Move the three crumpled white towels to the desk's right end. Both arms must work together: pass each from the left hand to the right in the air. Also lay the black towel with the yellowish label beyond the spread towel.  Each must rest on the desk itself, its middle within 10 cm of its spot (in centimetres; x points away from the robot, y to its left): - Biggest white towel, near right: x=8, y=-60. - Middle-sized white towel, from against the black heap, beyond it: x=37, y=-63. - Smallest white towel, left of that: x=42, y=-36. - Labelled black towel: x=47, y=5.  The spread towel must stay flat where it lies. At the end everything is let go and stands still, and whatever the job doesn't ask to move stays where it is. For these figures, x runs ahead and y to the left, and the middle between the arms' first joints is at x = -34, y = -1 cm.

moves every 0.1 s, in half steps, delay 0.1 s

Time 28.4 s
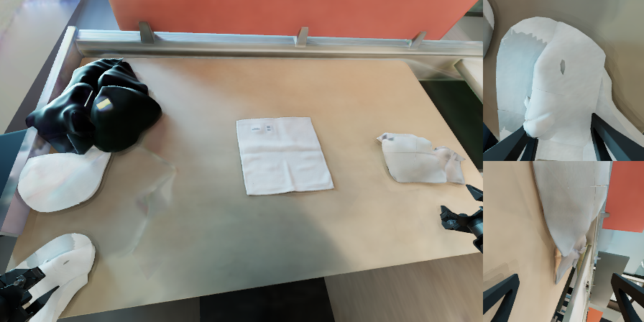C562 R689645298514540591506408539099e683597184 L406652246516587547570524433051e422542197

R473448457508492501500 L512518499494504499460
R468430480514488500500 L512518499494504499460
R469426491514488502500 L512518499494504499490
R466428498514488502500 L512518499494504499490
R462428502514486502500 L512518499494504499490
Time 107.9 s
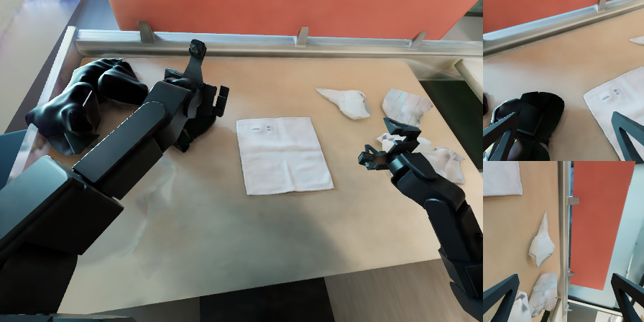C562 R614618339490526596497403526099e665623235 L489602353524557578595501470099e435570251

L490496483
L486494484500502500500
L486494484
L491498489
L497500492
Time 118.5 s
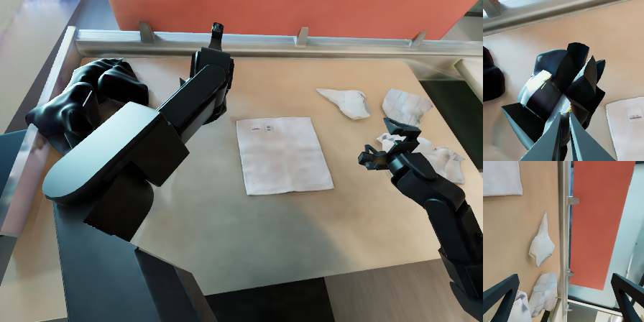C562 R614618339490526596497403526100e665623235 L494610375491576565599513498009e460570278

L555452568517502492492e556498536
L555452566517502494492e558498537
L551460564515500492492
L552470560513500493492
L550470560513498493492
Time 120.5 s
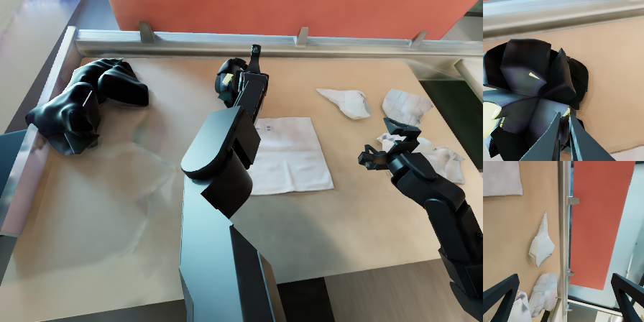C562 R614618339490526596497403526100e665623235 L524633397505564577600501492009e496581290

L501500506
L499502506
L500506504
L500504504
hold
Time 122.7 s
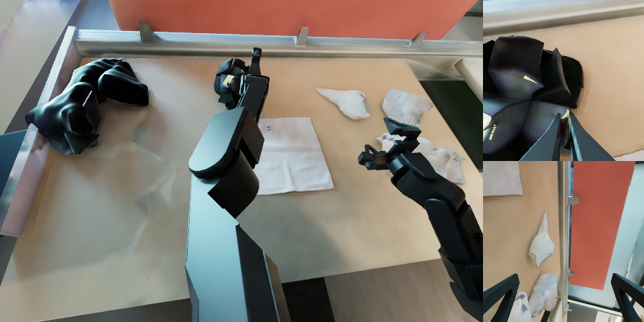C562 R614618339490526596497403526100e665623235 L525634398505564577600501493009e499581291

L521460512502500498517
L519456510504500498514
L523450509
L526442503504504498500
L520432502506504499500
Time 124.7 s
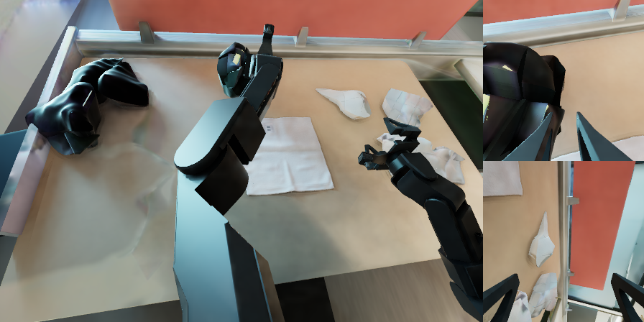C562 R614618339490526596497403526100e665623235 L529617396505563577600500493024e493578291

L496508502499500490500
L492514503498500482500
L481528506495496471500
L471540507494494465500
L463550504492492463500
L466560500492494463500
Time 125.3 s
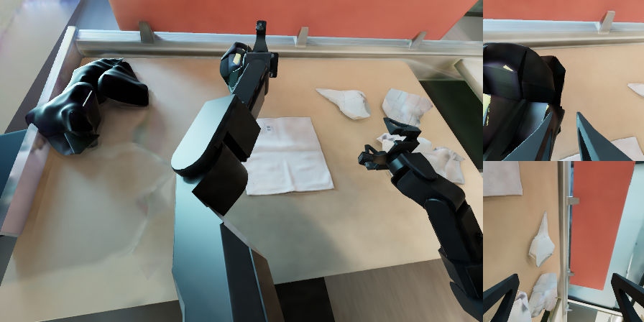C562 R614618339490526596497403526100e665623235 L530616399522559578597477490024e492578290

L466566498491494469500
L466564498491492475500
L478548496492494485500
L489544495491496487500
L501538494494500485500
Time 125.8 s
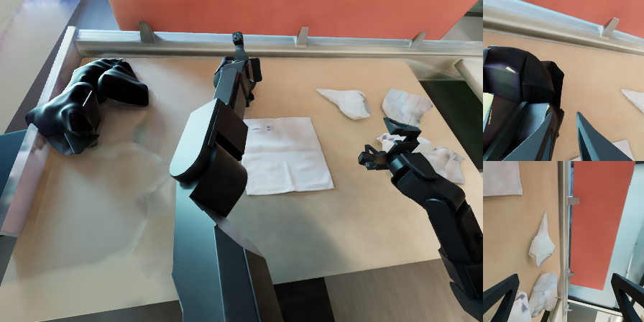C562 R614618339490526596497403526100e665623235 L523624400532555577591459492024e491580290

L498542496494496485500
L507532495495498489500
L513526495495500491500
L514520498497500488500
L510526497495498487500
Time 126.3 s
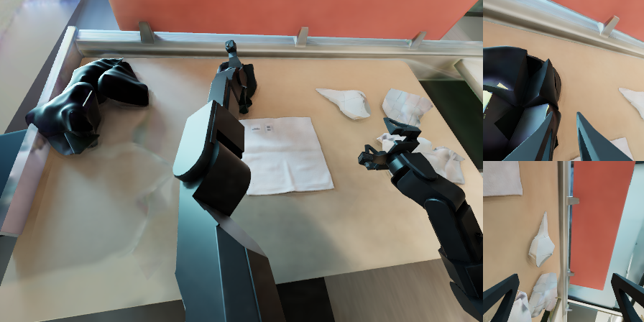C562 R614618339490526596497403526100e665623235 L521629400536553576587452492024e493579290

L509532495493498487500
L507530495493496491500
L505530494490496495500
L507524493494498495500
L511522493494500495500
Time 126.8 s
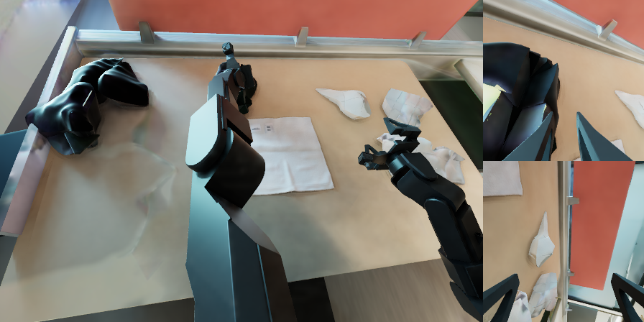C562 R614618339490526596497403526100e665623235 L520630400538552577585449493024e497575292

L513520493494500495500
L513518495
L514514498
L514510498
L510508499
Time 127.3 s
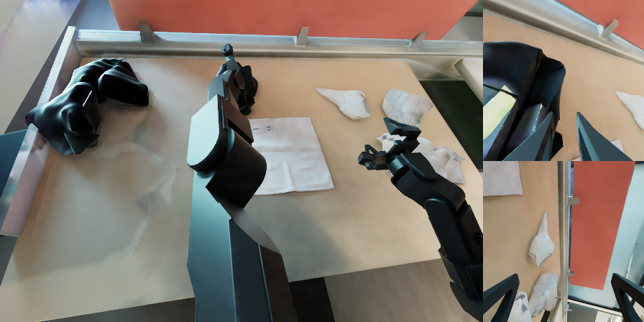C562 R614618339490526596497403526100e665623235 L521631400538552576585447494024e498576292

L502508500
L500508500
L500506500
L500506500
L500506500
L500504500
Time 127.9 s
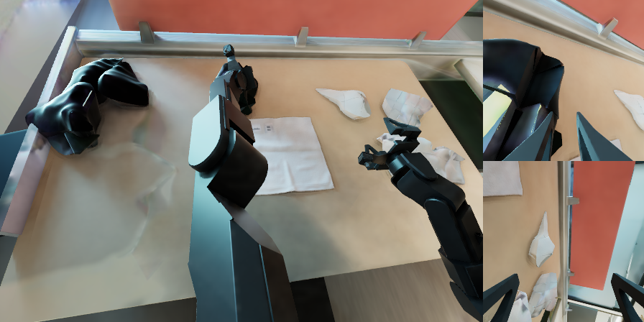C562 R614618339490526596497403526100e665623235 L522632400538553576585447494024e498576292

hold
hold
hold
hold
L496494496
L493490491
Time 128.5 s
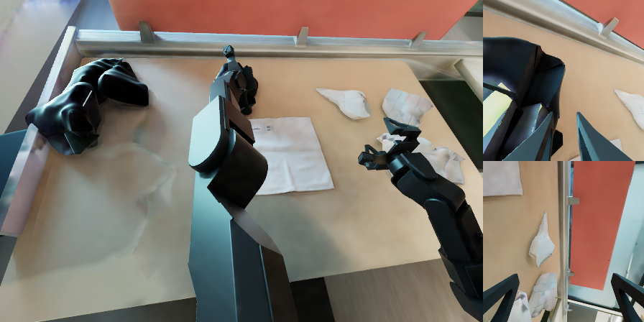C562 R614618339490526596497403526100e665623235 L522632399538554575584447495024e496578291

L485478486e418568459
L476466481508502499500
L473452487510502501500
L481446488508504501500
L481448488508504501500
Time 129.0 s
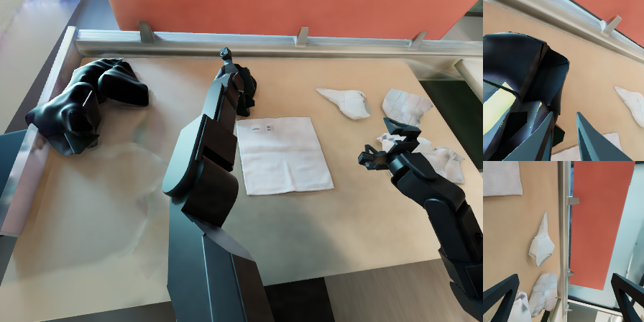C562 R614618339490526596497403526100e665623235 L520629395538555575584446497024e485588285

L475456485508502503500
L475472489
L484480496
L488486501
L486488502
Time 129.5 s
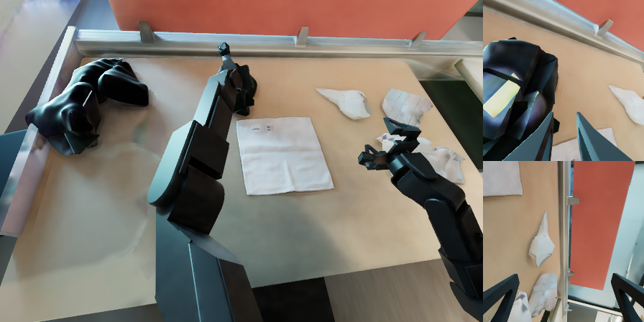C562 R614618339490526596497403526100e665623235 L518625393539553575584446495024e480590282

L486488502
L486488502
L486488502
L490490501
L496494502
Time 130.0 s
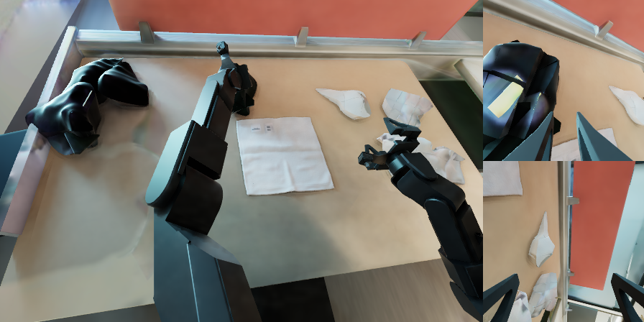C562 R614618339490526596497403526100e665623235 L517625393538553576585447495024e479590282

L500494502
hold
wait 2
L497488494
L493474487
L490452481
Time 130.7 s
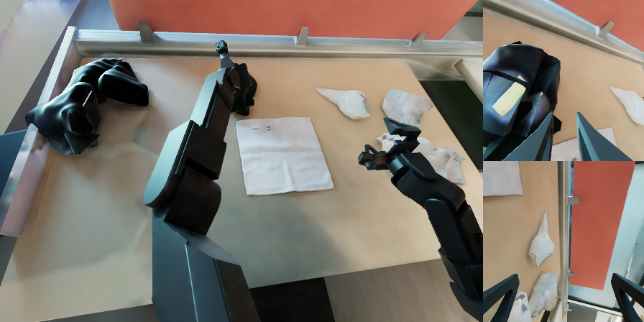C562 R614618339490526596497403526100e665623235 L516622392537553576585447495024e477590280

L489450473
L488454462
L487454456502504502500
L479462449505510513540
L478468447510514523540
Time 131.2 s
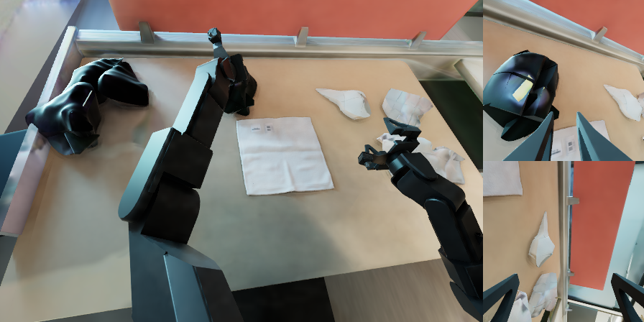C562 R614618339490526596497403526100e665623235 L510610384537554575586450493038e466590274

L472480443507514527540
L477490437505514525540
L474492439505512525531e452504457
L474492439505514525515e455502455
L478490439506514521500
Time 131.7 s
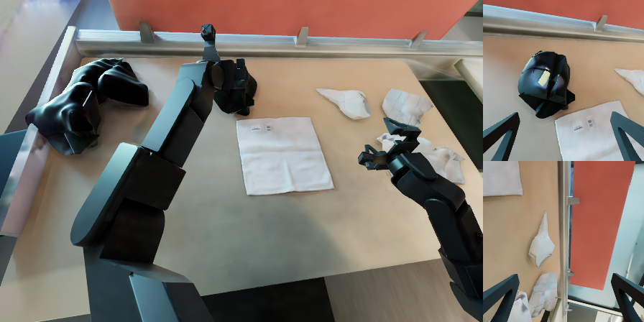C562 R614618339490526596497403526100e665623235 L502605370532558575594471482099e453588265

L470484440506512523500
L472488445506512523500
L483494452504510521500
L490502459500510516500
L499504474501508508500
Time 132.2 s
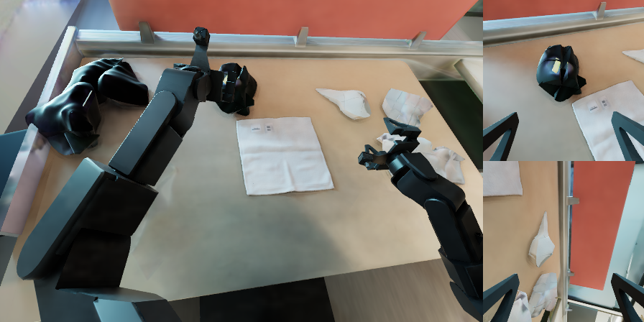C562 R614618339490526596497403526100e665623235 L495600359528559575596489473099e444585256

L494506479501504506500
L494508479499504508500
L492506477499504510500
L492504481501504508500
L496504481501504506500
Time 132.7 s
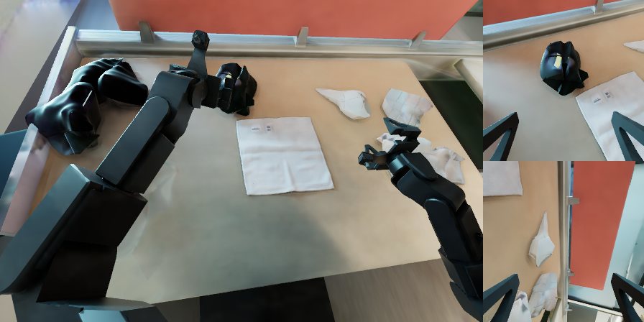C562 R614618339490526596497403526100e665623235 L493599355527560575595495470099e441584253

L494508483499502506500
L494508481499504506500
L496508485499504506500
L497510490
L503512494
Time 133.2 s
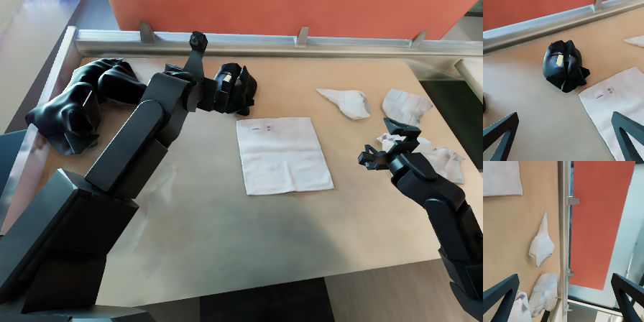C562 R614618339490526596497403526100e665623235 L491598352526560576595499468099e439582250

L503512494
L503512494
L503512494
L500510496
L500506498
hold
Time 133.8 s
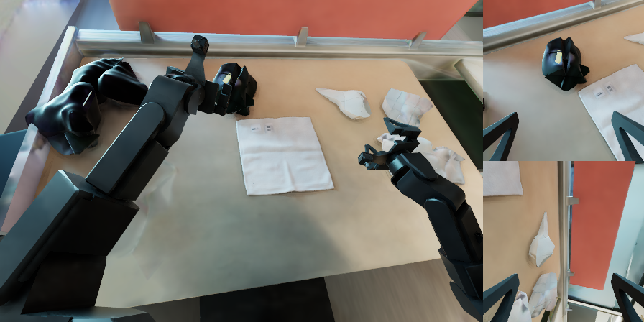C562 R614618339490526596497403526100e665623235 L492600352526560575595499468099e438583250

hold
hold
hold
hold
hold
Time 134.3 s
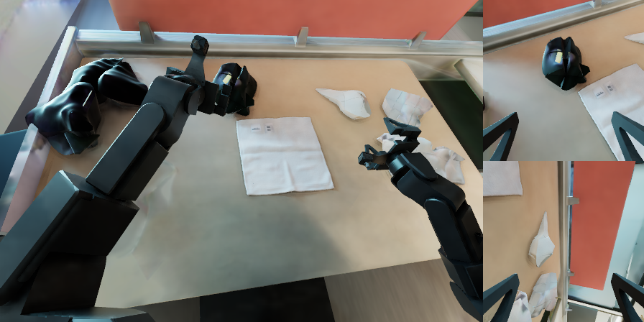C562 R614618339490526596497403526100e665623235 L491600352526561575595499468099e438583250

hold
hold
hold
hold
hold
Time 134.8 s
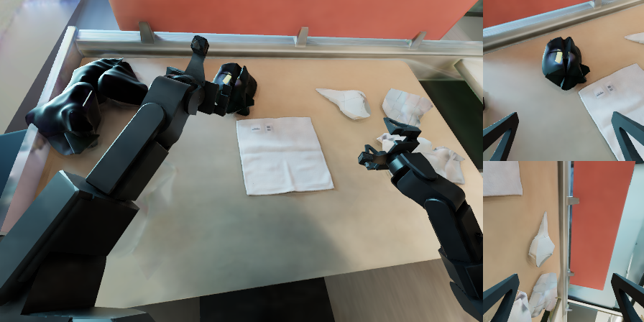C562 R614618339490526596497403526100e665623235 L491600352526561575595499468099e438583250

hold
hold
hold
hold
hold
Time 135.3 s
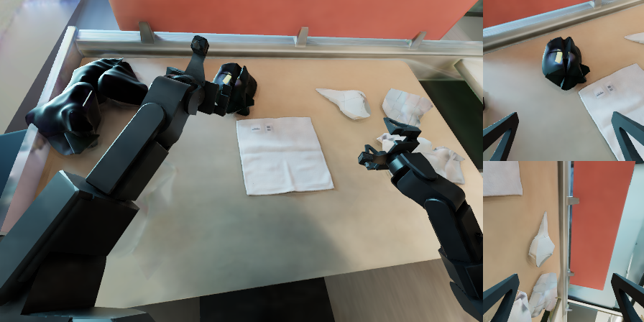C562 R614618339490526596497403526100e665623235 L491600352526561575595499468099e438583250

done
